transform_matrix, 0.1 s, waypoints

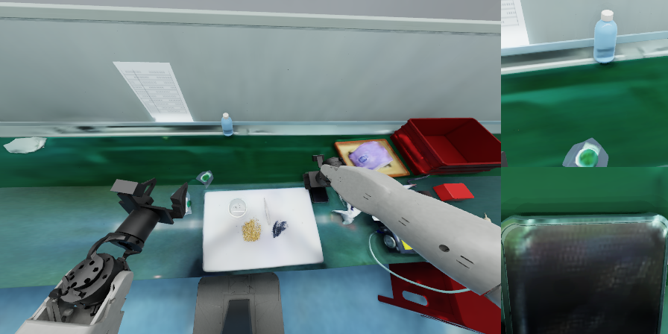R 586 -369 1, 18 -19 -97, 0 -98 19, 88. L 495 170 231, 93 -17 -33, -18 -98 1, 89. Base. Camera 344 -34 609, 47 -5 -88, -3 -100 4
right matrix: 0.984 0.004 0.178 0.586 0.038 -0.981 -0.189 -0.369 0.174 0.193 -0.966 0.001; gripper: 0.088
left matrix: 0.330 -0.182 0.926 0.495 -0.052 -0.983 -0.174 0.170 0.942 0.009 -0.334 0.231; gripper: 0.089
base: 0.000 0.000 0.000

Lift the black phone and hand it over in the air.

right matrix: 0.982 -0.001 0.188 0.590 0.035 -0.981 -0.190 -0.371 0.185 0.193 -0.964 0.003; gripper: 0.089
left matrix: 0.335 -0.175 0.926 0.495 -0.044 -0.984 -0.170 0.170 0.941 0.016 -0.338 0.231
base: 0.000 0.000 0.001
